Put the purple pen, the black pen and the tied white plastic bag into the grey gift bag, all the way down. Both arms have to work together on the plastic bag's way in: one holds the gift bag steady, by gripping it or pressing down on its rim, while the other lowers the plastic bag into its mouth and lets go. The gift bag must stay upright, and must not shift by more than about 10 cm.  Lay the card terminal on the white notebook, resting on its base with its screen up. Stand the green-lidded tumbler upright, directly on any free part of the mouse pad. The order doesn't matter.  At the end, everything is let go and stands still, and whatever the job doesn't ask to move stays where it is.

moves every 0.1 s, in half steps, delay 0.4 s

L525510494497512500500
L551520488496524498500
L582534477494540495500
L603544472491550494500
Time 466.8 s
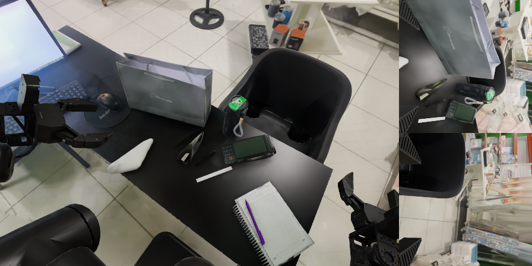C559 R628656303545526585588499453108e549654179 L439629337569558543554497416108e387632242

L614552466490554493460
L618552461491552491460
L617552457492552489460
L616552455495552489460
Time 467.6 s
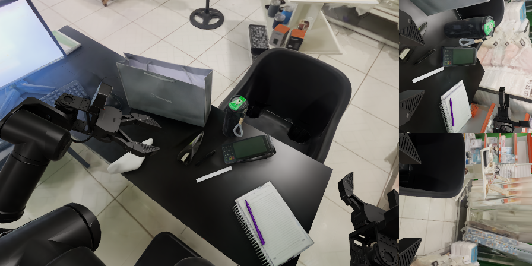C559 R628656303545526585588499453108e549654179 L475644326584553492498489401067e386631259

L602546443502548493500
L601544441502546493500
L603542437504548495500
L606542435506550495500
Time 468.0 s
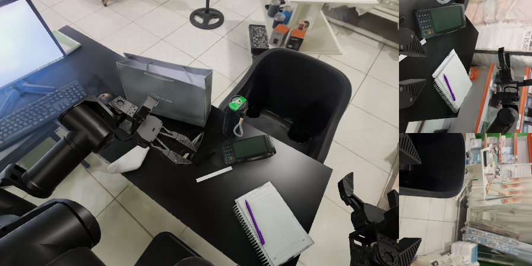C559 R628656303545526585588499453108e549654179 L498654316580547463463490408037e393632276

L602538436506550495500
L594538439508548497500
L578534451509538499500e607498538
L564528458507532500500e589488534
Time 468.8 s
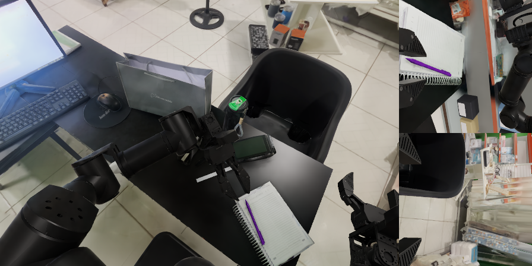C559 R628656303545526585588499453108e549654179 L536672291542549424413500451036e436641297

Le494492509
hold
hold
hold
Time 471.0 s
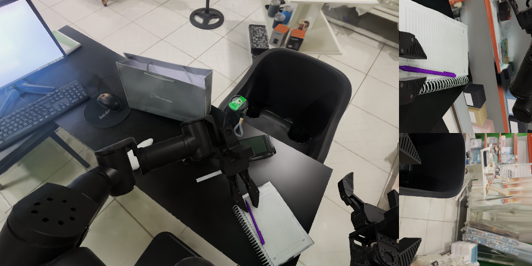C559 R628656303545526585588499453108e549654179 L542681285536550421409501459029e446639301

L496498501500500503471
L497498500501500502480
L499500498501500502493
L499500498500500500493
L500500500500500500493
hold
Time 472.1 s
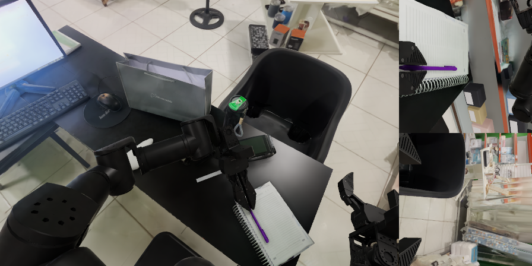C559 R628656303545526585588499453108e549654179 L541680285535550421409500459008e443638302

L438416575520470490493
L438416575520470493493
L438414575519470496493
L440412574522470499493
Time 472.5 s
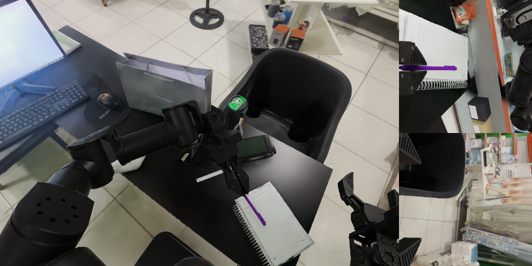C559 R628656303545526585588499453108e549654179 L533665298550557435417509445008e426630305

L440412574521470502493
L443410574519472506493e436418490
L444412576519474509493e450420489
L448410575521474512493
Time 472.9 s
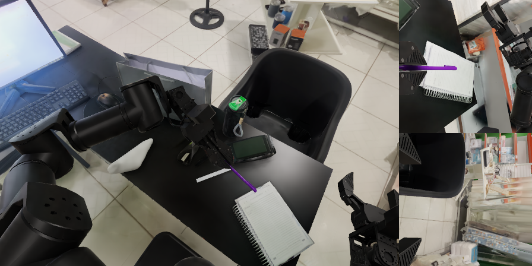C559 R628656303545526585588499453108e549654179 L522650313564562453431519431008e407618306

L448412582523472518493
L455418577521474522493
L475448548512486513493
L478442548512486513493
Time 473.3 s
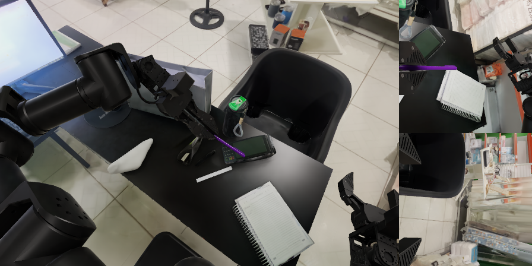C559 R628656303545526585588499453108e549654179 L508630331567571480447527420008e394599305

L464434576517478530493
L465410595523474538493
L472418597523474545493
L474426600522474551493
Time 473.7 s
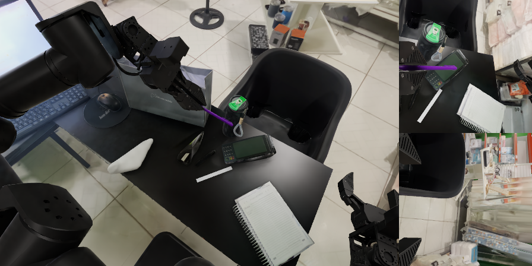C559 R628656303545526585588499453108e549654179 L500619344557582497455528416008e396589308

L475448595520476555493
L463454606522472561493e569324509
L458460605523472562493e578340502
L451462605522472561493e584358496
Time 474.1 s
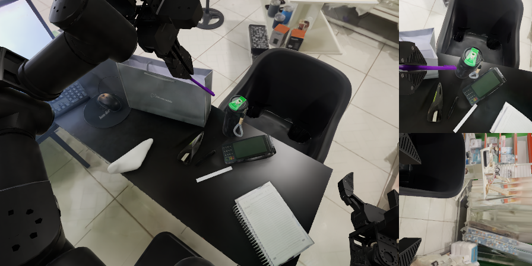C559 R628656303545526585588499453108e549654179 L494605362531594517460529413008e411585318

L454474586518476549493e569398492
L468490555511484529493e547444493
L488502521504494512493
L496500505
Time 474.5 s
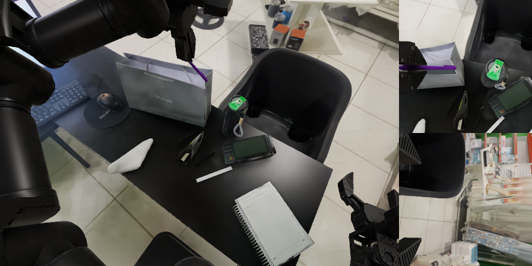C559 R628656303545526585588499453108e549654179 L493602373504597526461525412008e420568321

hold
hold
hold
hold
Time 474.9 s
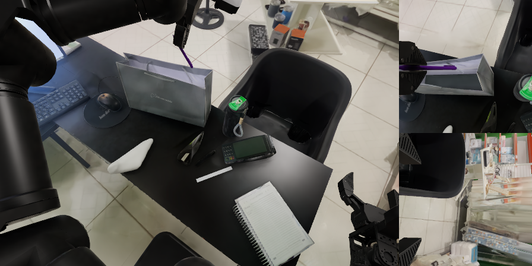C559 R628656303545526585588499453108e549654179 L488600382484593532464524410008e429556320

L502524506497500500493
L504548509496498501493
L507574510491498501493
L511586512490498500493
L510590510490498500493e523516508
L510588507488496501493e526514508
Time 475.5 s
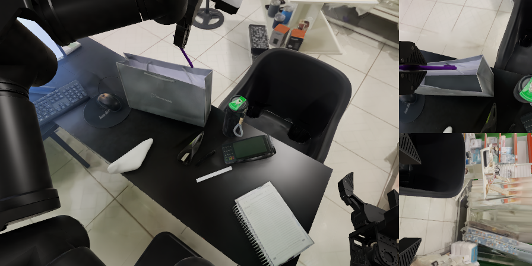C559 R628656303545526585588499453108e549654179 L488604384484594531464524410008e430557321

L506584508490496503493
L506590505488496501493
L506592501487498499493
L507590500487498499493
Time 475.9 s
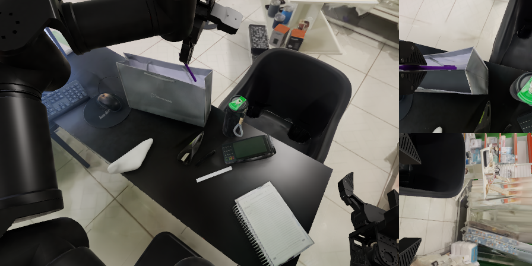C559 R628656303545526585588499453108e549654179 L491620386483596524466517408008e434562323

L505590496486496498493
L505590494484496499493
L501582494486496498493
L502574493489498498493
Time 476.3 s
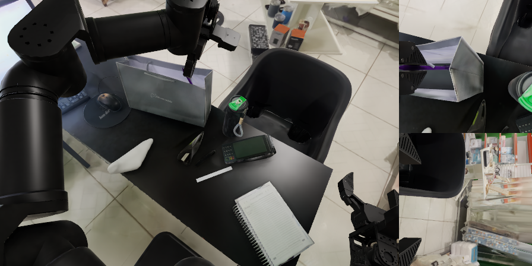C559 R628656303545526585588499453108e549654179 L492636387483597517467511406008e438568325

L500556493490498500493
L501542492492498499493
L500520497496498498514
L500508500499500498513
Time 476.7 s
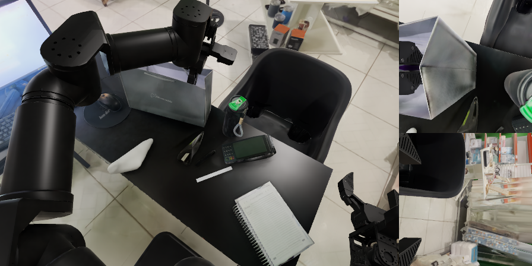C559 R628656303545526585588499453108e549654179 L493655386484599506470501405008e443576326

L502502499500500500510
hold
hold
hold
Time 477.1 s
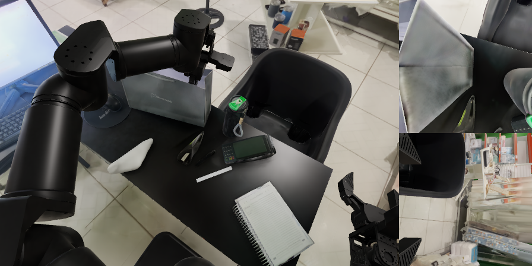C559 R628656303545526585588499453108e549654179 L493660385485599503470498405013e445579326

hold
hold
hold
hold
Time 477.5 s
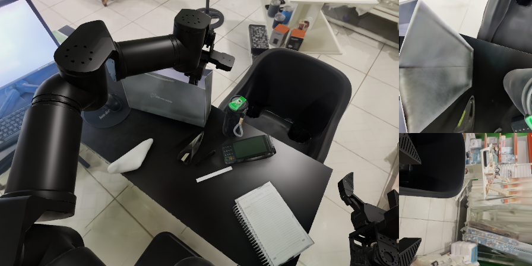C559 R628656303545526585588499453108e549654179 L493660385485599503470498405019e444579326

hold
L501470504506502501500
L500442507511502502500
L498406511516502501500
L494388509518504501500
L493380508518504501500
L492380503518504501500
L495400469507504480500
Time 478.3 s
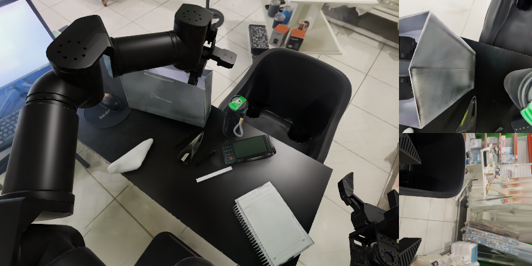C559 R628656303545526585588499453108e549654179 L493652385483598508469502405019e443576326

L499422434495506459500
L504458413489508444500
L514486401486510433500
L513518399485506432517
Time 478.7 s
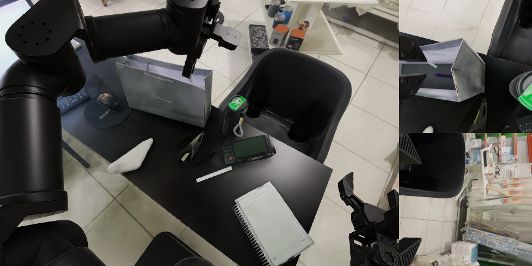C559 R628656303545526585588499453108e549654179 L492630385485597519467513406019e435567324

L513536406487502435517
L514564413490496438513
L512582422490490443505
L509604424489480451500
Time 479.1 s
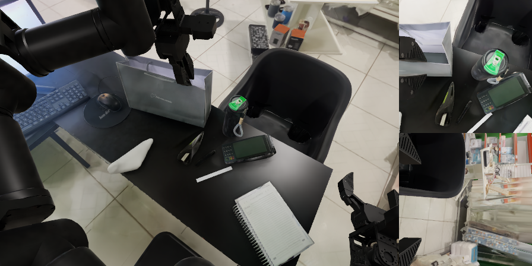C559 R628656303545526585588499453108e549654179 L493624367527596510469518406021e408573316

L508618430488472457500
L505624432485466466500e465502449
L502624434483460473500e485492476
L497618435482458479500
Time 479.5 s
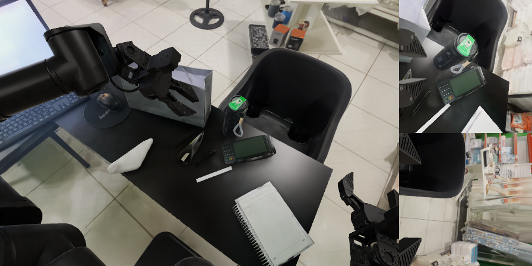C559 R628656303545526585588499453108e549654179 L498639349569572509488524404036e385585298

L495612435481458481500
L497596438482462486500
L493584443482466489500
L493562460487476492500
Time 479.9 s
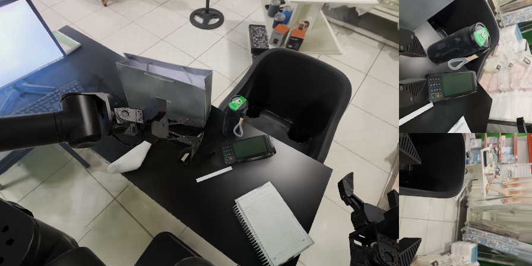C559 R628656303545526585588499453108e549654179 L500662339580555526521515403036e380588291

L492550471492484496500
L495526489496492498500
L495514494
L496502505
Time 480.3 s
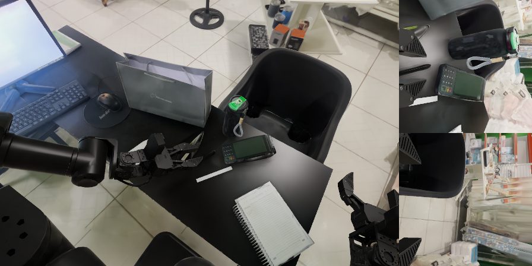C559 R628656303545526585588499453108e549654179 L500676329577550539543503410036e384591296

L498500504
L498500504
L498500504
hold
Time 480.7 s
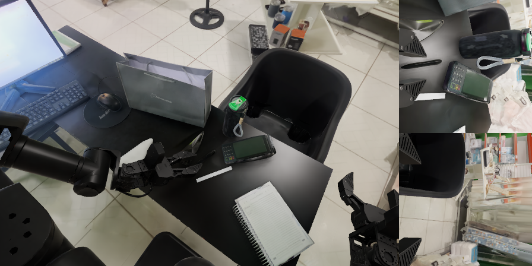C559 R628656303545526585588499453108e549654179 L499681327576550541548500412036e387594300

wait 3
L510508507500498500493
L519518513500498500493
L516524505501500502494
L507528502
L502526499
L499524498
L499516498
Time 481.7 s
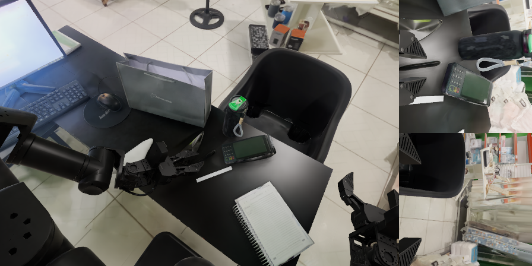C559 R628656303545526585588499453108e549654179 L502683329575550543549500413030e390595303

L499508498
L499504498500498500471
L499502498500498500471
L500502497500500500481
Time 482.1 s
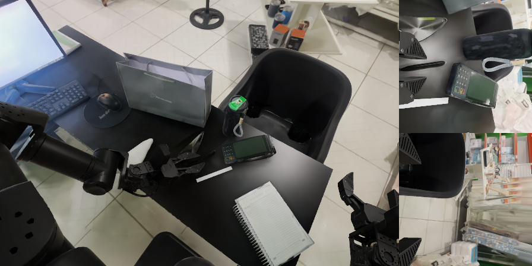C559 R628656303545526585588499453108e549654179 L502687329575550542549501413029e393597305

L500502497500502500492
L500502497500502500492
L500502500500500500492
hold
